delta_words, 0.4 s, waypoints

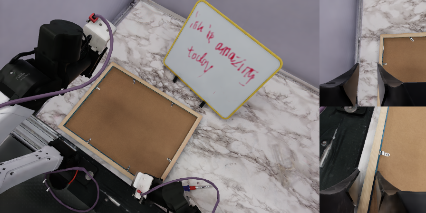R -74 742 -17, -87 35 36, 39 2 92, 28. L -192 507 331, 17 57 80, 79 40 -46, 30. Camera 771, 1 95 32, 100 -1 0

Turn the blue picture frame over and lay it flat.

R right 8 up 42 away 8 tipnear 9 cw 7 tipright 2 close 1 L left 16 down 77 away 1 tipnear 13 cw 22 tipleft 26 close 2
